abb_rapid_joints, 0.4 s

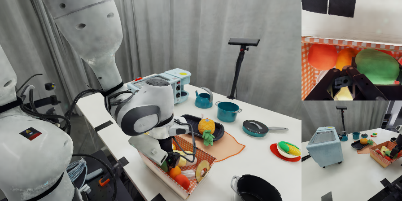R joints 30 -1 -36 -167 0 168 -16, 340 -33 65, 1 0 -100, -18 98 0, 57. Camera 100 -338 561, 50 73 -48, 80 -60 -8
MoveAbsJ [30.3,-0.7,-35.9,-166.7,-0.1,167.9,-15.5], vmax, fine, tool0;
g_MoveTo 56.6;

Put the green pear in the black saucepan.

MoveAbsJ [25.8,-16.0,-36.9,-165.9,-21.5,152.8,-0.6], vmax, fine, tool0;
g_MoveTo 16.8;
